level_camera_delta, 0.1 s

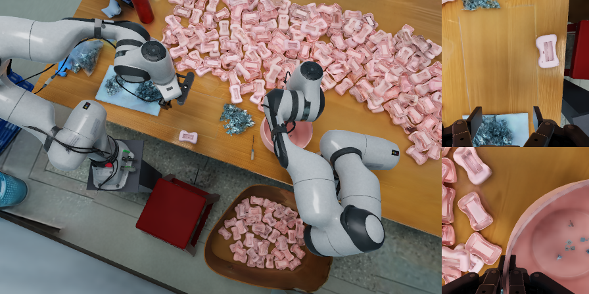R 259 1138 444, -3 100 5, 7 5 -100, 9. L -195 1107 471, 0 100 0, -33 0 -94, 69. Camera 1293, 0 97 24, 100 0 0

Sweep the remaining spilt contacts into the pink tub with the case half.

R541509533502519497492 L500500500500500500499
